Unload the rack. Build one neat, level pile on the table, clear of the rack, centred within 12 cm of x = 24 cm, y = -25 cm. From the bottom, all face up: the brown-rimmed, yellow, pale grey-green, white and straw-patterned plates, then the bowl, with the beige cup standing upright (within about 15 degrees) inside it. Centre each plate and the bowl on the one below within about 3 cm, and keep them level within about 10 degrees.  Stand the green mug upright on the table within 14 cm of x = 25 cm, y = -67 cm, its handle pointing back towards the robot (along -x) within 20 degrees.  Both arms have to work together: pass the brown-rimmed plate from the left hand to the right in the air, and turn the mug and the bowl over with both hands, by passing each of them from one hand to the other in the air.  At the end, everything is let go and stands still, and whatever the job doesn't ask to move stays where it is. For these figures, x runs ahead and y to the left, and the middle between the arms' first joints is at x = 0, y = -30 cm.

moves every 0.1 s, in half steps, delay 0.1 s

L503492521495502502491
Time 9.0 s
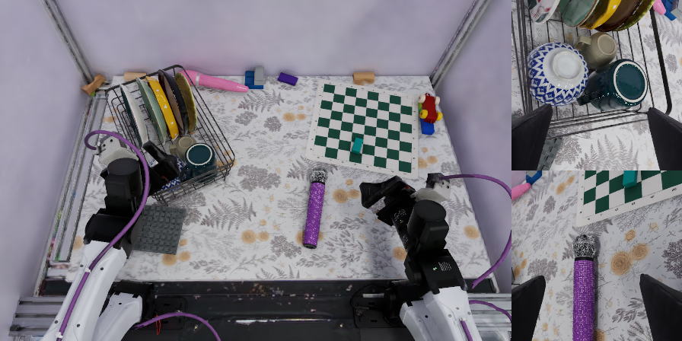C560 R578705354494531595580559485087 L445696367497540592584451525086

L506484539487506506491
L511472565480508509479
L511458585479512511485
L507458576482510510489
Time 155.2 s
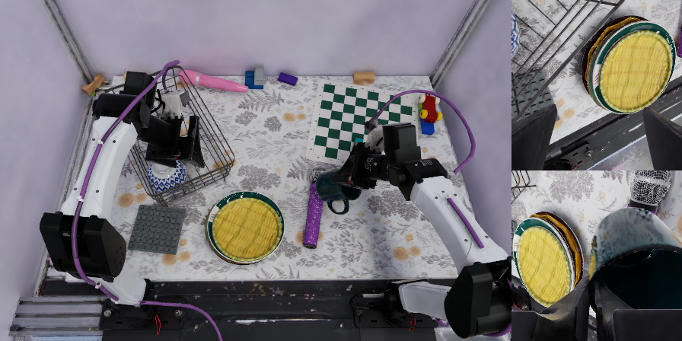C560 R555707363450571549583556503006 L464694367546585525588460475078

R573558446464492444495 L409554547499492546500
R571560443462492444495 L409550547499492546500
R562558442462492443495 L412546548501492548500
R556556443461492447495 L418542547502492545500
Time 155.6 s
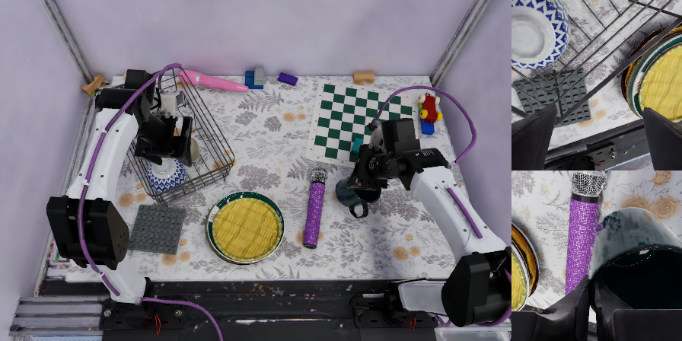C560 R565712363471585544594534497006 L454701373529593524595476479078

R539546444465492456495 L432532539504492538500
R530544445465492461495 L441528535504494533500
R527540447468492462495 L448526531503494531500
R523540448466492463495 L454526529504494529500
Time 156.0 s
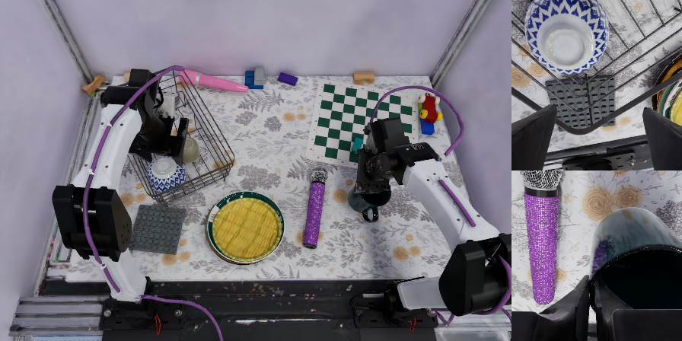C560 R570717361488592538599515495006 L448706377514596524598490481078

R521534449468494468495 L461522526502494525500
R519532450470496476495 L469520520502496519500
R519532450473496483495 L476520515502496514500
R517532449475496487495 L481522513500498511500
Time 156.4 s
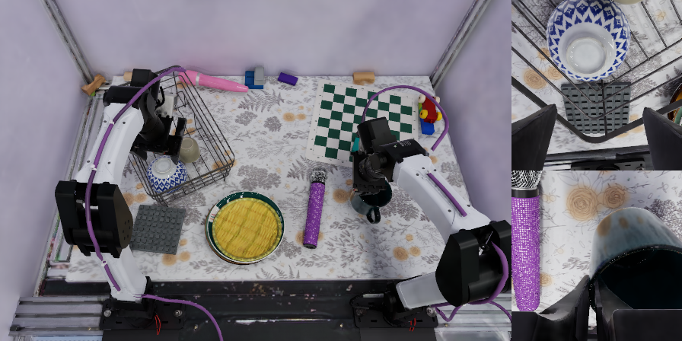C560 R571720361498594535600504496006 L444708380506596526599498483078

R512536449475496489495 L482524510500498509500
R512542449474496490495 L485528505497498508500
R512544447474494490495 L484528503495498509500
R512542442472494491495 L484528498495498509500
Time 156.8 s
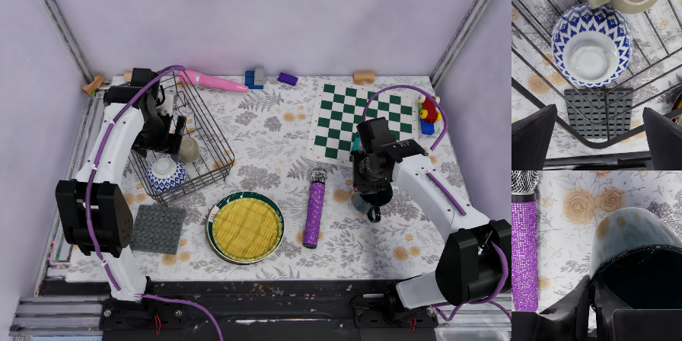C560 R571720362499593536600503495006 L444708381505596528599499483078

R512540442472494491495 L484526498495498509500
R512536442472494491495 L485524496495498509500
R512536442472494491495 L485522496495498509500
R512536442472494491495 L485522496494498507500
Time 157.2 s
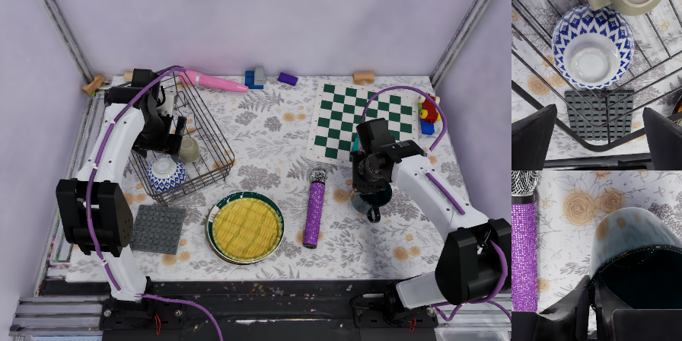C560 R571721362499593536600503495006 L444709382505596528599500483078

R511532445473496492495 L488518497494500507500
R511522451477496493495 L490512498495500504500
R510510463482496495495 L493506499
R508504473488498497495 L496502500
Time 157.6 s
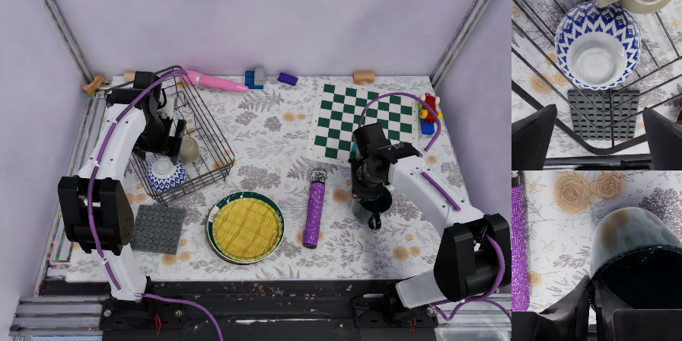C560 R572725358501596528600500496006 L442712381502597526599502484078

R505502481492498497495
R503500488
R502500495
hold
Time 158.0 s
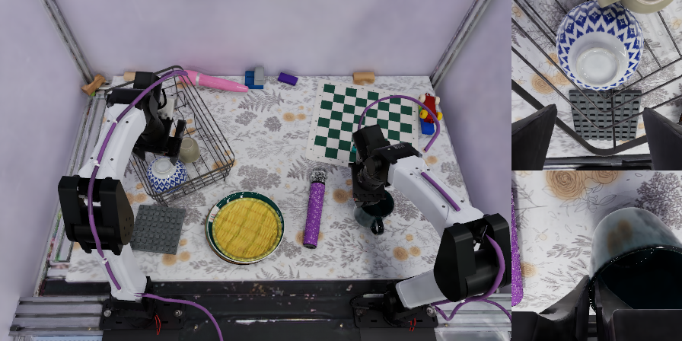C560 R572725355502597524600498497006 L442712381502597526599503483078

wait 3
R500502500501500502495 L498512501
R502506499502500504495 L495526504501498497500
R500510500 L495544509
R499510503505500507495 L494550511
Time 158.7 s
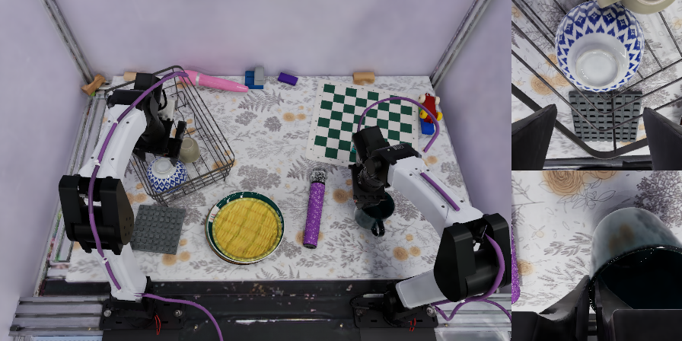C560 R573726354503597522600498498006 L442714381501597525599503483078

R497504508508502508495 L494538516
R495500513508502508495 L495532518505498496500
R493496514510500507495 L497524519505498496500
R491494515510500507495 L498524516
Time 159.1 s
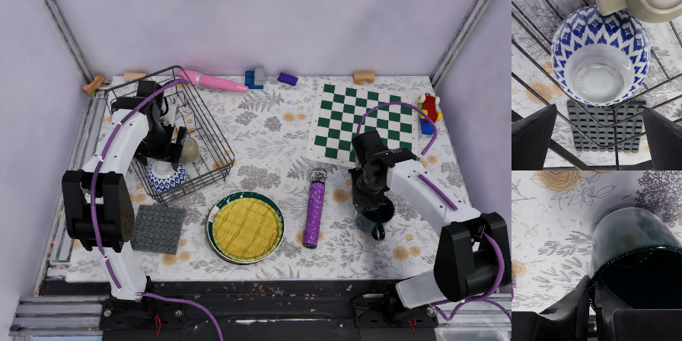C560 R573729352503598521600497498006 L441720382501597524599503484078

R492496512508500508495 L499524513
R494498511508502508495 L500524509
R494498511507502506495 L500522509
R494500511507500506495 L500522509
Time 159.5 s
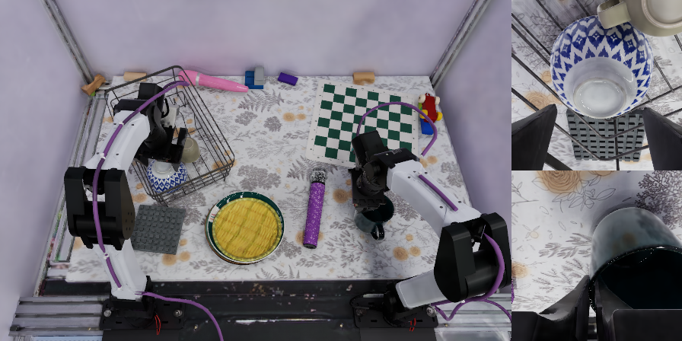C560 R573729353503597522600498498006 L441723383501597525599503484078

R492502512505500507495 L500518509
R494502511505502507495 L500514504
R494502511505502507495 L500508504
R494502511505502507495 L499504503
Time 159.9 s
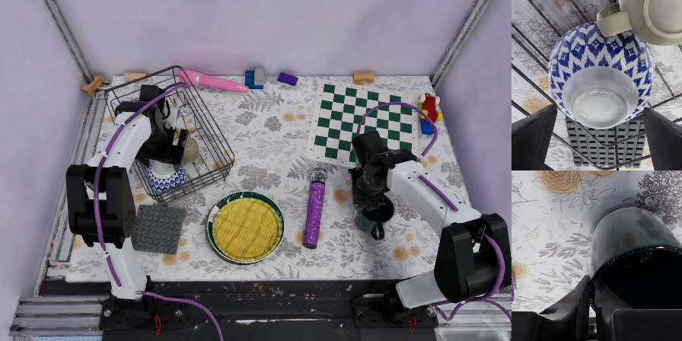C560 R573729353503597522600498498006 L441725384501597525599503484078

R494502511505502507495
R494502511505502507495
R492500512505500507495
R493500510505500507495
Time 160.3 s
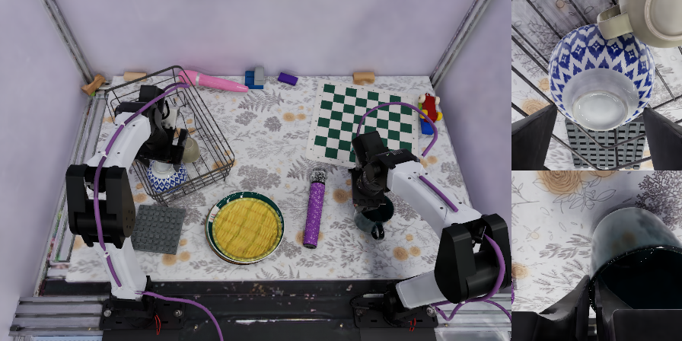C560 R573729353502597523600498498006 L441726384502597525599502484078

R494500507502500505495
R496500502
hold
hold
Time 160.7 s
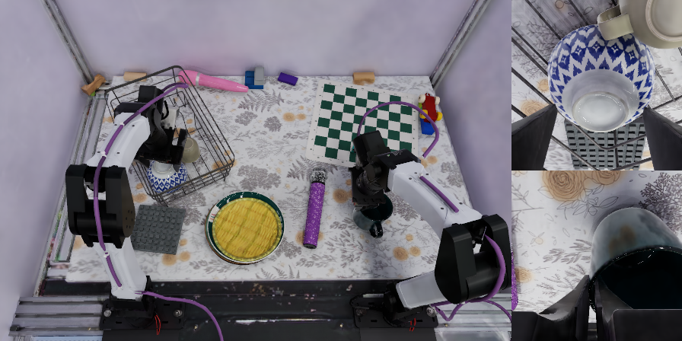C560 R573729354501597525600500498006 L441726384503597525599501484078

hold
R499500498500500500514 L500500500500500500460
R499500498500500500514 L500500500500500500460
R499500498500500500513 L500500500500500500460
R500500496 L499500498500500500460
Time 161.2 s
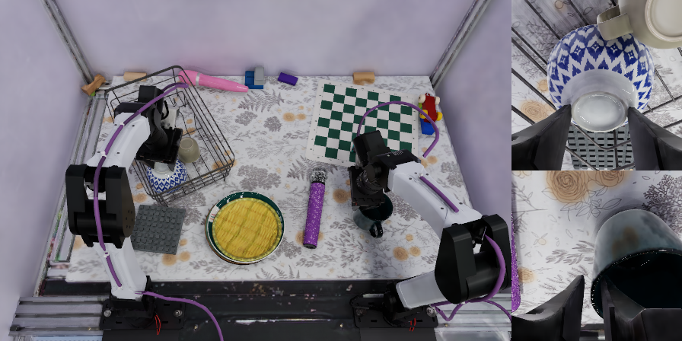C560 R572729355499597526600501498018 L441726384503597525599501484050

R502500495 L499500498500500500460
R502500495 L499500498500500500460
R502500495
R503492492 L499492498
R503484492 L500484500
R503470492 L500464500
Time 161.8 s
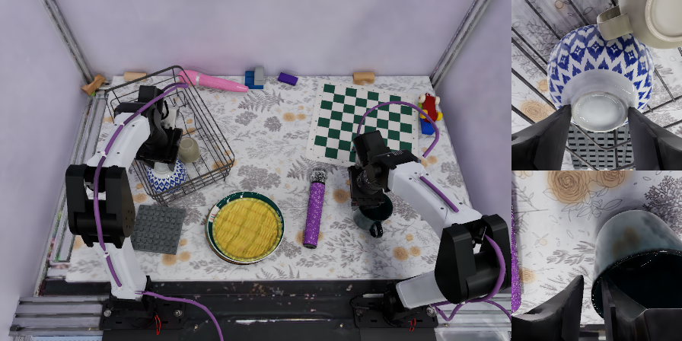C560 R572729355499597526600501498019 L441726384503597525599501484050

R503456492 L499444498
R501442497 L500422500
R500432500 L498406501
R501428497 L496404500
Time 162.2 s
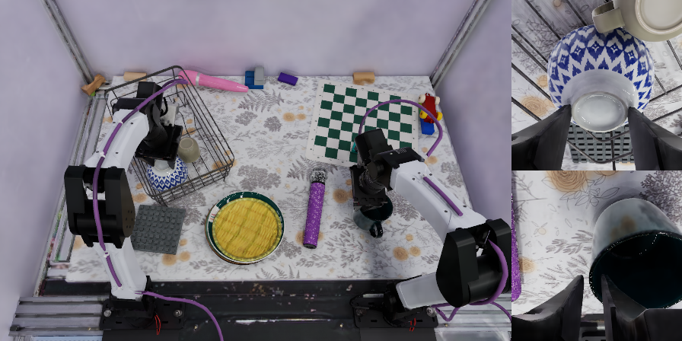C560 R572725353500597524600501498019 L442721385505597525599499484050

R501426493 L495410493
R503446492 L494436492
R503464492 L493458490
R503482492 L493478490
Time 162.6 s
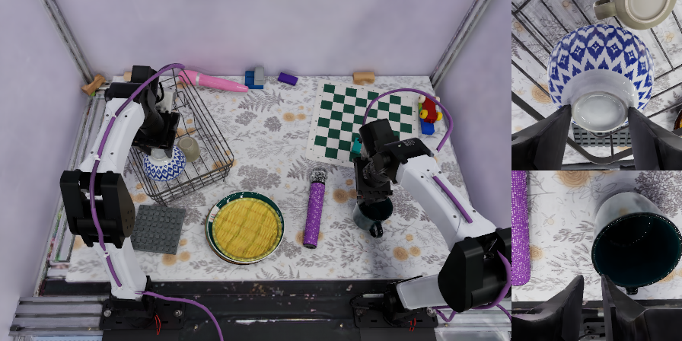C560 R572717353499597526600501498019 L442711386505596527599499484050

R503486497 L495482493
R501486502 L496482500
R500486504 L495480504
R500486504 L495482504
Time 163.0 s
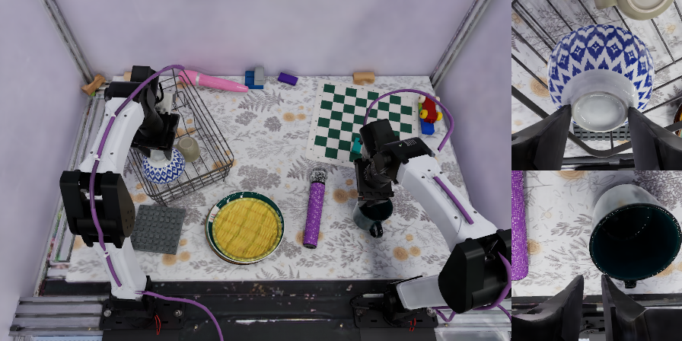C560 R573716352500597524600501498019 L442711384505597524599499484050

R500490504 L495486504
R501494502 L498494501
hold
hold
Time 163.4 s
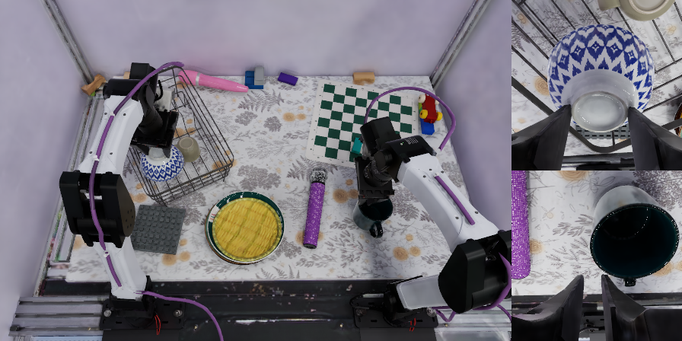C560 R573715352500597525600501498019 L441709384504597525599500484050

hold
hold
hold
hold
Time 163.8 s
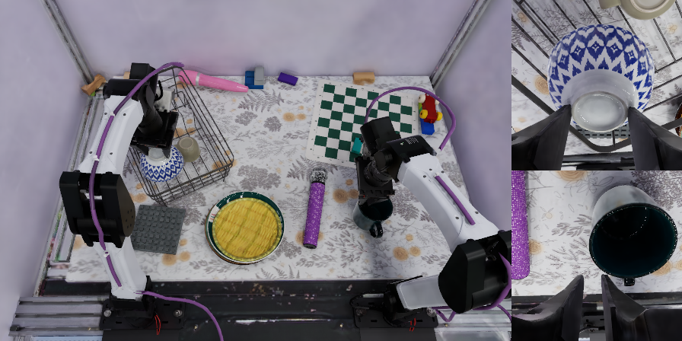C560 R573715352500597525600500497019 L441709384503597525599501484050

hold
R491496500504498509500 L519478505505500491490
R484494498508496518500 L536456506507498482490
R476490495514494527505 L559438505511498471490
R467494495515492535505 L576432499510496463490
R467502495513492536500 L583440490506496460490
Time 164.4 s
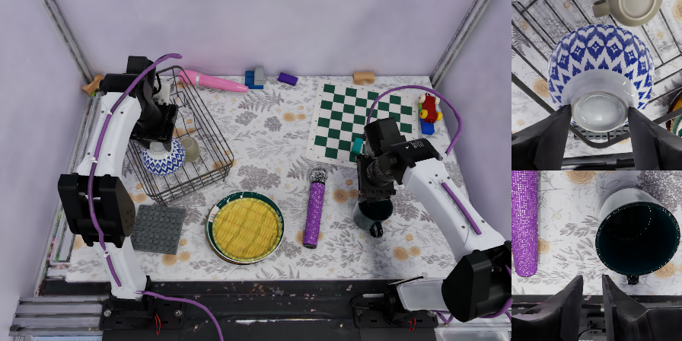C560 R571712352495595531600506498021 L444703387508595530599496485050

R464506498512490538500 L594438480507496456490
R460506502513488540500 L606436477508498453490
R460504504512488538500 L601436475509498455490
R457502506515486539506 L606436473511496451490
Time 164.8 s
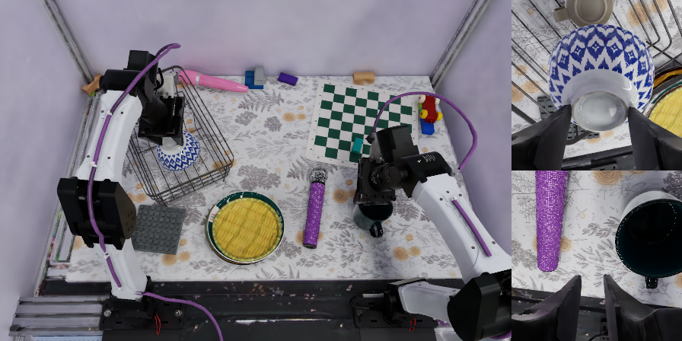C560 R568710351480591537598521500023 L453697386522592532597481487050

R456500509518484540506 L610442471511496449490
R458502508517484538500 L601454475510496452490
R457498510518484540500 L607464475508498448490
R454496514521484543500 L611470475509498446490
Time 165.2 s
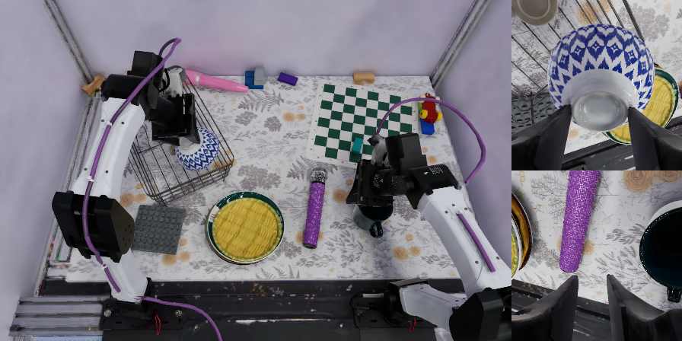C560 R564709350465584542593536505028 L465690381537586536593465488050

R457498512518484540500 L602476479509498450490
R454494514520484541505 L608470477509500446490
R450488515522482545505 L610464478512500442490
R456490515520486539500 L595468482510500448490
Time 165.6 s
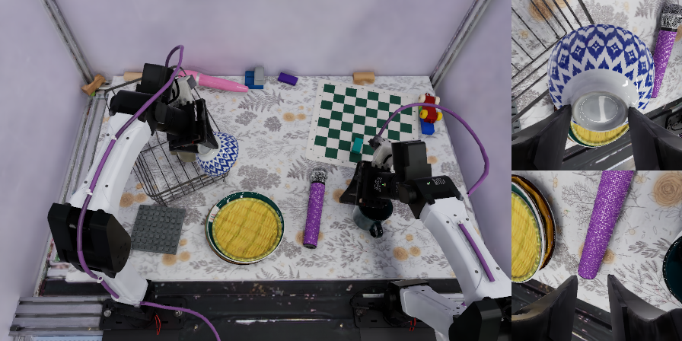C560 R559709351451573547586550513031 L477690377550578537586450490050

R455484513522484545500 L599468476510502443490
R452478515524484549500 L603464476509502437490
R451472513526482554505 L608466472510502432490
R450464511528480558505 L609460470508504429490
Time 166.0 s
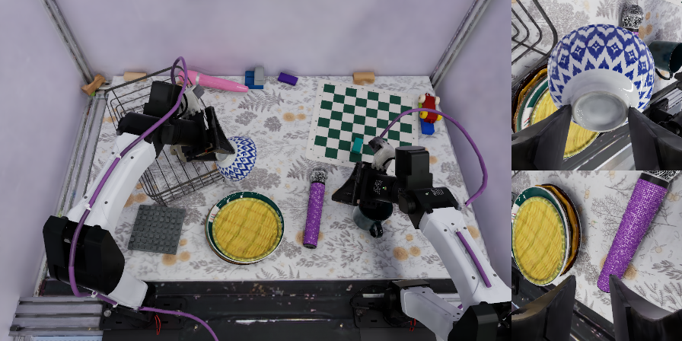C560 R554708352437559550575562520033 L487691372563567539575434493050

R453448508532478558500 L601452477508506429490
R458436503533476560500 L592446481508506429490
R463420495534476557500 L584444483509508431490
R467410488535476555500 L579444481510510432490
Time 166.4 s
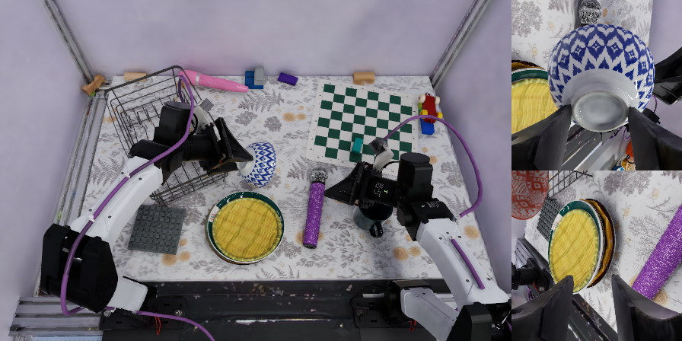C560 R549704354423537552557576531037 L498693368577551539556417497050

R470402481533476549500 L572440479509512435490
R472402477531476545500 L565438480509512437490
R480426480523480532500 L551438482511512451490
R481440482518484527500 L545446483511512456490
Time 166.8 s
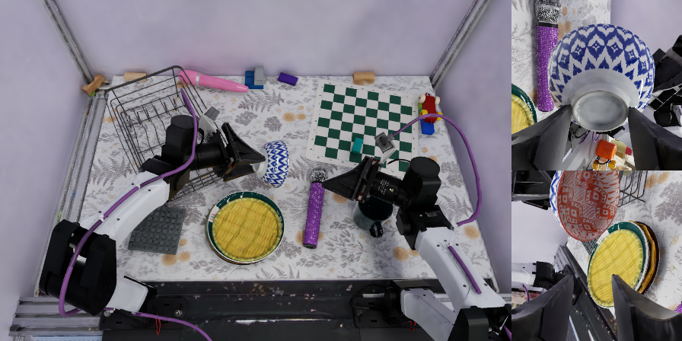C560 R544690353414511550536582544037 L506691367586532539536407499050

R479452483514486522500 L538458483509512461490
R480458485513486520500 L535472480506512464490
R480468485512486517500 L532480477504514470490
R480480489508488514500 L528476479506512473490
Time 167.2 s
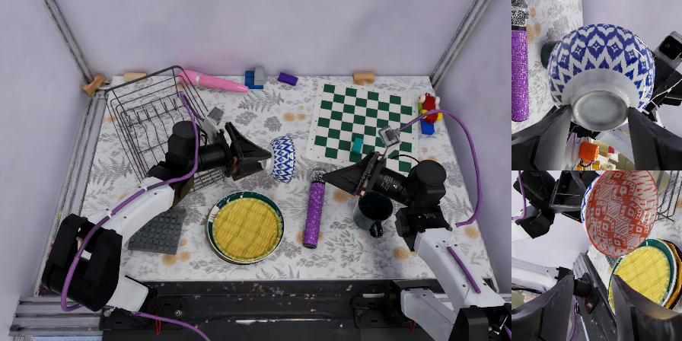C560 R542681353412498548526582551037 L510688367590520539523403498050

R481490491505490511500 L522472480507512477490
R483496492504492509500 L519476479508510479490
R485500496505492507500 L516482478507510482490
R487502499504494505500 L518486477506510484490
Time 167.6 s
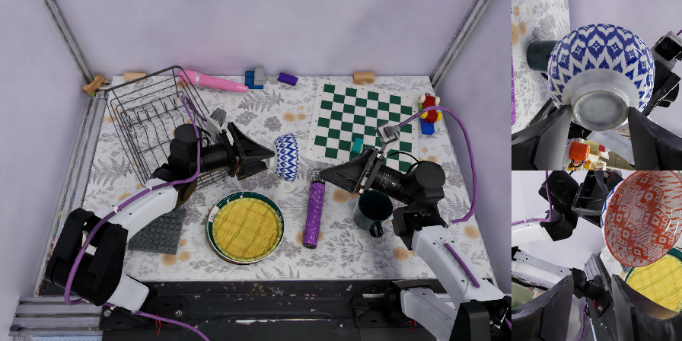C560 R540676352410491544519582555037 L512687367592514538516401498050

R487502501504496505500 L518488477506510484490
R490504502 L515488478507510486490
R495504502 L513488479508510488490
R497508503 L509490481506510489490
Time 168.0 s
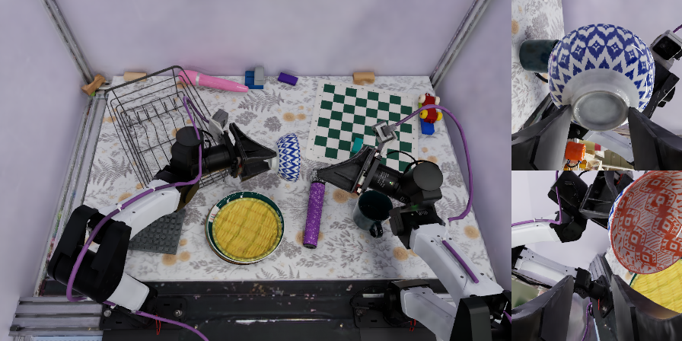C560 R538675351410489542516582556037 L514687366592511537513401499050

R498510505 L508488479507510490490
R497510503 L508490479507508490490
R497512503 L507490482508508492490
R499512503 L507488486508506492490
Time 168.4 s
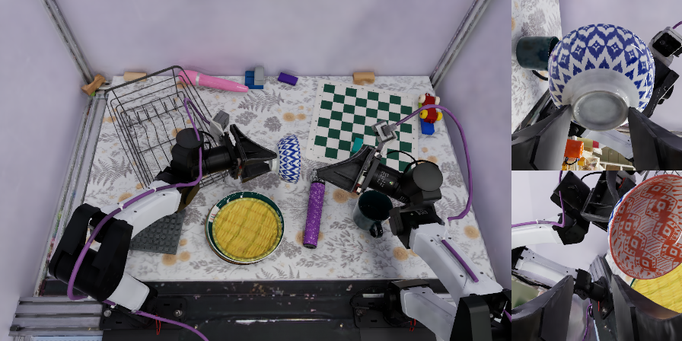C560 R538675351410488542515581556037 L514687365593510535511401499050

R501510502 L504484494508504494490
R500510500 L500486500507500497490
R502508499 L499494503
R500506500
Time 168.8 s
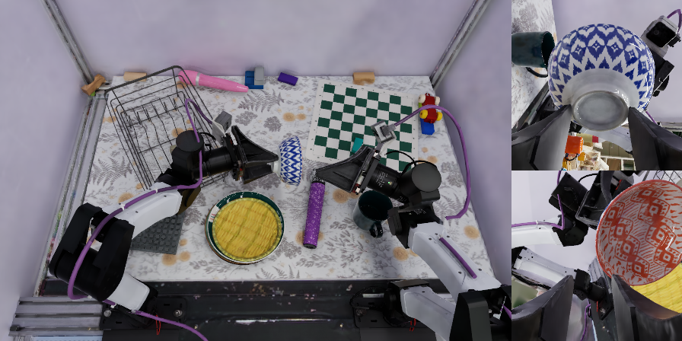C560 R538676352410488541515581557037 L515685364594506533508400496050

hold
hold
hold
R488500507
R476498515
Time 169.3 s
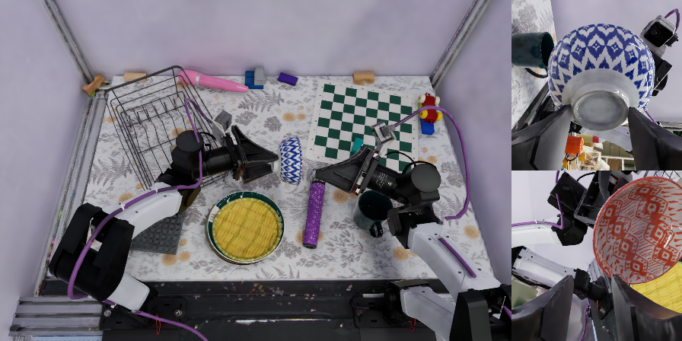C560 R538676352410488541515581557037 L515685364594506533508400495050

R463496521
R461486526
R471476524508504499500
R476470524510504498500
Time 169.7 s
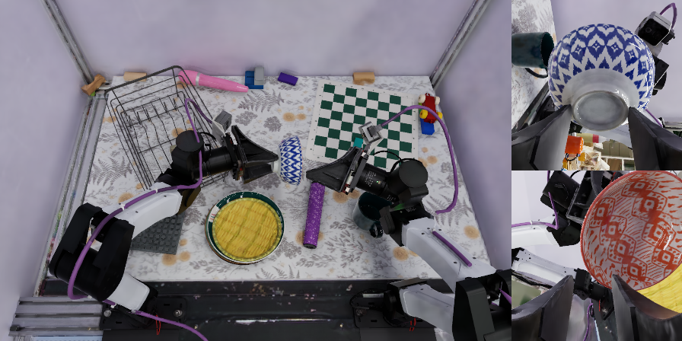C560 R532679353409490540514583554037 L515685364594506533508400495050

R479474522508504499500
R478478520505502498500
R481482517
R482482514
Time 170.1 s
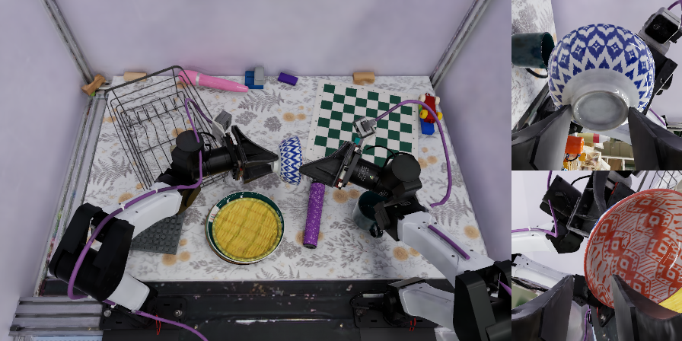C560 R529677355409490541515582555037 L515685364594506533508400495050

R482480514
R480480515
R484480514
R491480510506502499500
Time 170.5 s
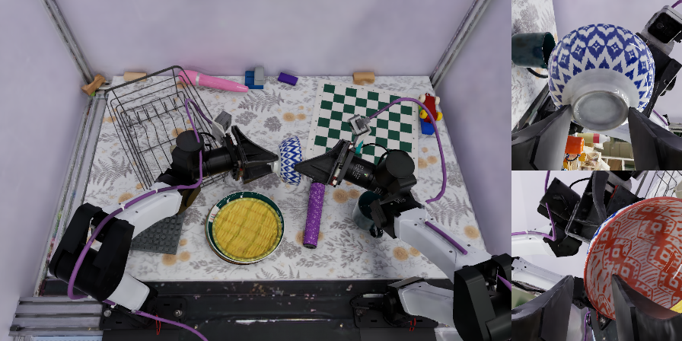C560 R526677357409490541516582555037 L515686364594506533508400496050

R495480509506502499500
R497480508
R498480505
R497480503
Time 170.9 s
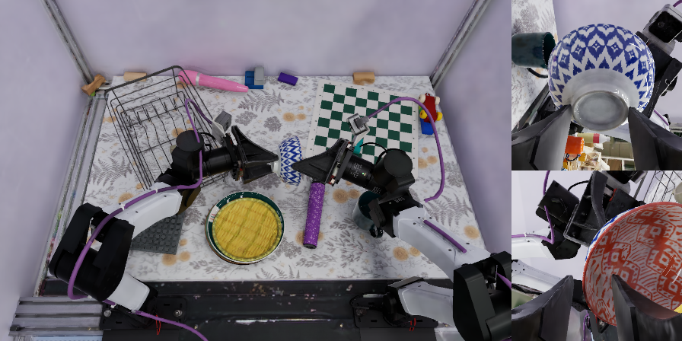C560 R526677357410490542516582555037 L515686364594506533508400496050

R497482503
R498490501
hold
hold
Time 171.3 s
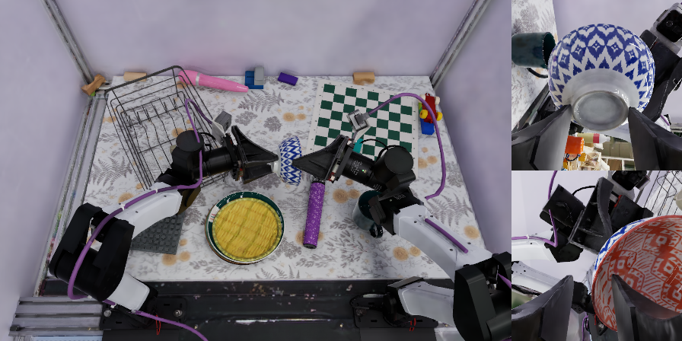C560 R525675358410489542517581557037 L515686364594506533508400496050

hold
hold
hold
hold
R499498498501500502463
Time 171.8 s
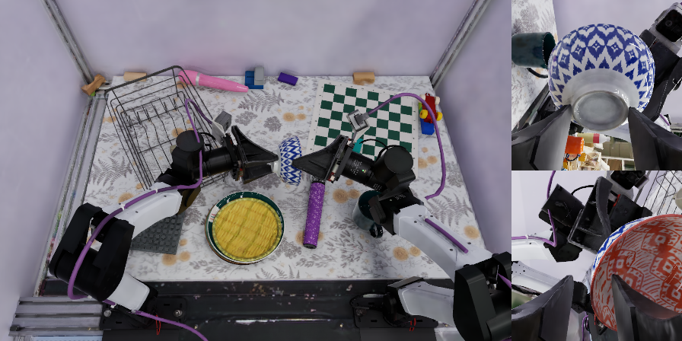C560 R525675358410490542517581556037 L515686364594506533508400496050

R499498498501500502463
R499498498501500502476
hold
hold
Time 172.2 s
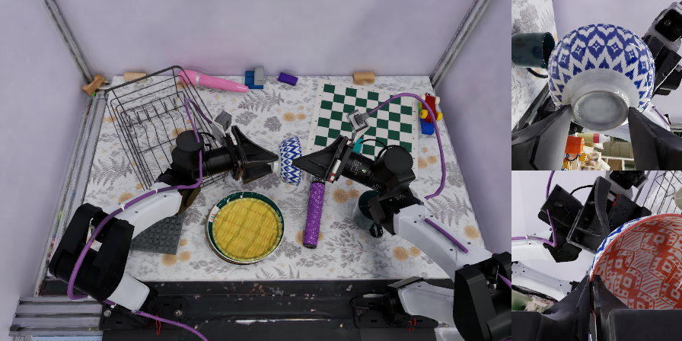C560 R525675358410490542517581556004 L515686364594506533508400496050

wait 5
L500500500500500500522
L500500500499500498522
L500500500499500498521
hold
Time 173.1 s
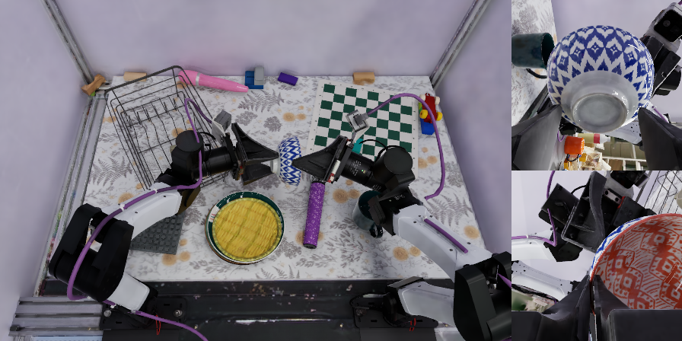C560 R525675358409489541516581557005 L515685364594505533508400495070

R503500503 L502504499
R503500503 L502506499
R503500503 L500508500
R503502503 L487506495
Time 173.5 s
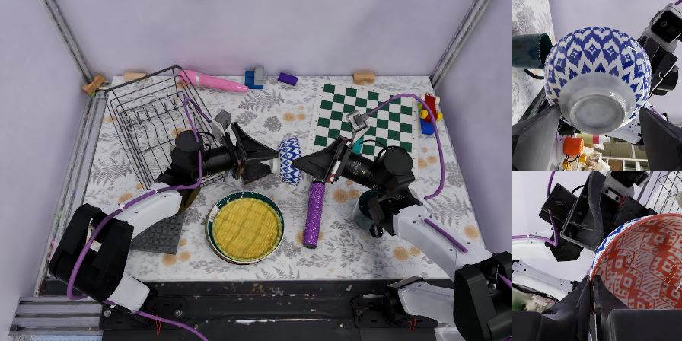C560 R525675358409489541516581557005 L515684364594505533507400494071

R503502503 L474506492
R503502503 L460506485501500506500
L447508479502500510500
R487510495502498490496 L450516481507502521500
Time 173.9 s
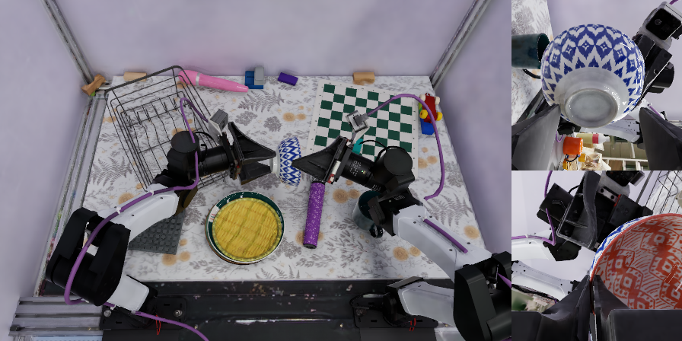C560 R525675358409489541516581557005 L512682363594503534506400493071

R472522486505496482496 L457528482511504530500
R453538477510492467496 L462544488513504540505
R437548466515490454496 L463546496516504546505
R434546464521488447496 L459542507519504548506
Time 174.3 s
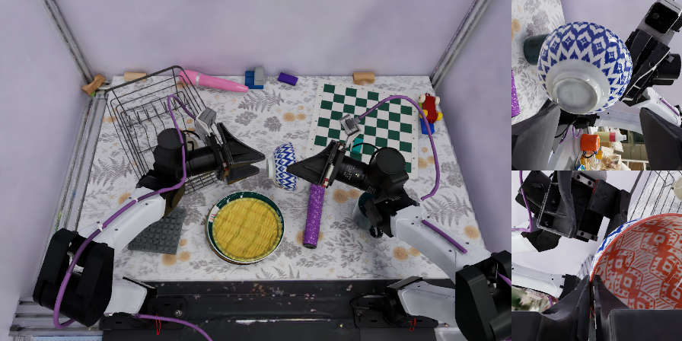C560 R521680355408496538521579557005 L506682361593510535517403485074

R436544465525490443496 L455542511522506549500
R445546465527490442496 L448550516520506550500
R450552465524492441496 L443560520519508553500
R452556466524490439496 L437566526517508554500
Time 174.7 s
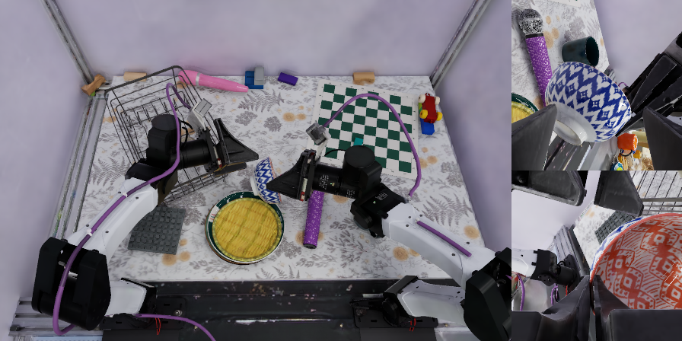C560 R510686348406515532534567566005 L500684365590524538535411472078

R455558467523490438496 L433572532515508554500
R460558468523490438496 L428580534511508554505
R464554468524488439496 L426580535511510554505
R468548468524488441496 L421578535511510554506
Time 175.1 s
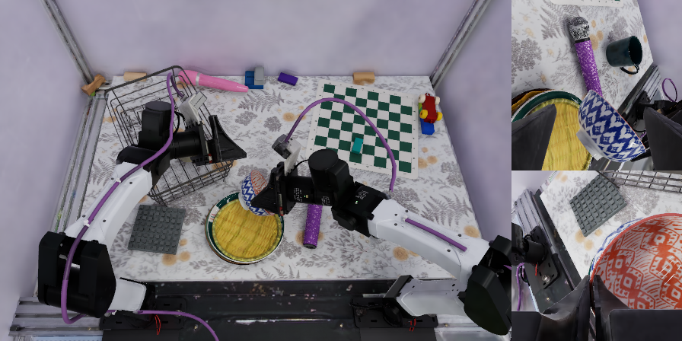C560 R501695342412538528545550573005 L491689371583539540554425461081

R471544469524488441496 L417574534511512554500
R485528480520492456496 L438560518505510541500
R488524483520490456496 L436558519505510541500
R491526484519490454496 L434558518503510542500
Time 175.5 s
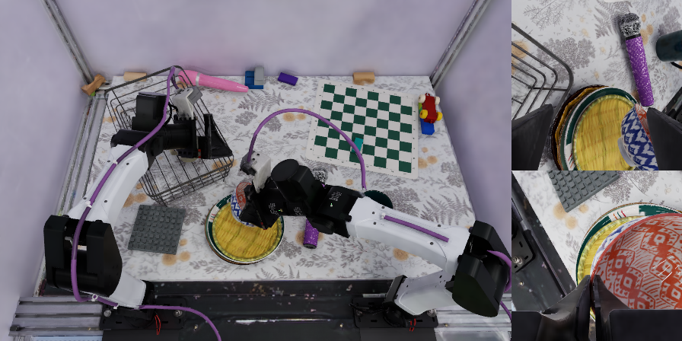C560 R495702337422556527551532580005 L482697378574552542567442454085

R490516487516490462496 L444548516502510534500
R489518479517488460496 L434552523504508538500
R496522480517488455496 L429556522502510540500
R498514486516490462496 L440546518500508535500
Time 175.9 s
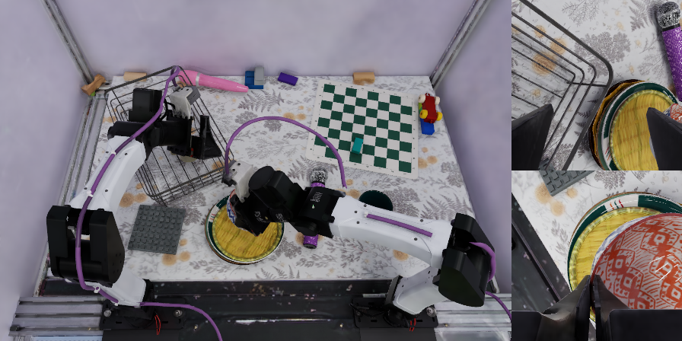C560 R492707335432567529553518583005 L474701383566561544574456450085

R498518486516488458496 L434548523501510537500
R507522486517488453496 L428552521500510539500
R509516490515490459496 L440544513499510533500
R510518489516488456496 L434548518499508538500
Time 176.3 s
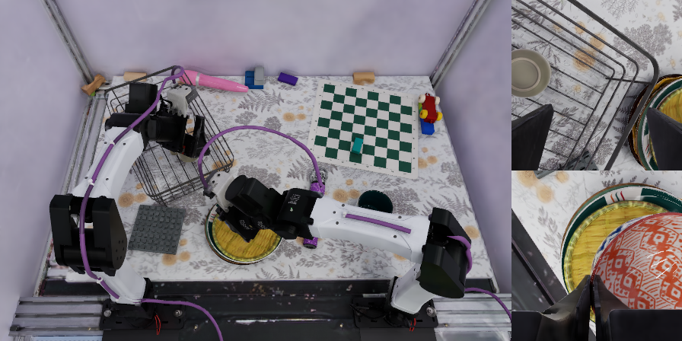C560 R489710333443576530551504586004 L465706389556569546579471446085

R521518489515488454496 L435548516499510538500
R521512493514488457496 L441542515499508533500
R524512494515488459496 L443542514497508532500
R528510494513488459496 L449540507495506528500
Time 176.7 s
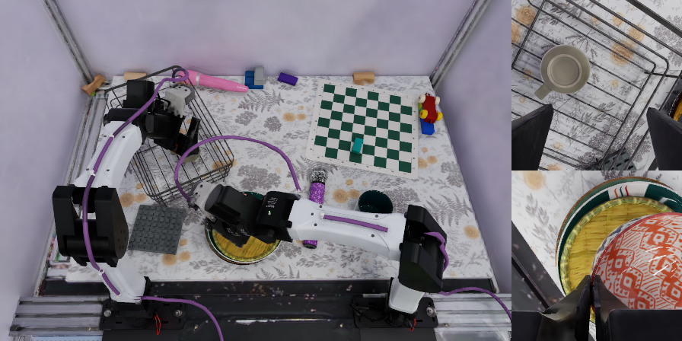C560 R488714331454583532547492588004 L458711393546575547581486443085

R531508495513490459496 L456536509497508528500
R527506497513490464496 L459536505495506524500
R529502496510492469496 L466530502494506520500
R530504498508494474496 L477528502493504514500
